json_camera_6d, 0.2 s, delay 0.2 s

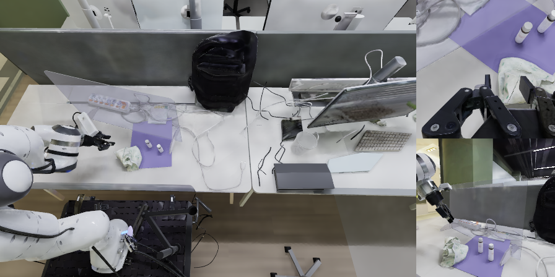R -528 11 1041, 42 7 91, 64 69 -35, 47. Camera 1106, -1 -44 -90
{"arm": {"position": [-0.528, 0.011, 1.041], "rotation": [0.644, -0.725, -0.245, 0.640, 0.686, -0.346], "gripper": 0.047}}

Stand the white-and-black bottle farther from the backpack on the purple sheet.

{"arm": {"position": [-0.590, 0.019, 1.028], "rotation": [0.647, -0.755, -0.102, 0.681, 0.633, -0.366], "gripper": 0.046}}
